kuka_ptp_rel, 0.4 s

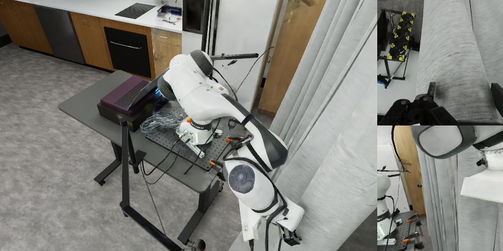R joints 82 -40 -115 -97 2 129 -76, -406 -575 314, 32 -52 -79, 85 52 0, 72. Camera -857 -468 1075, 60 39 -70, 55 -84 0

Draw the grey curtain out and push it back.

PTP_REL {A1 -7.27, A2 4.44, A3 8.13, A4 -10.28, A5 3.07, A6 5.14, A7 0.67}
GRIP(63.9)
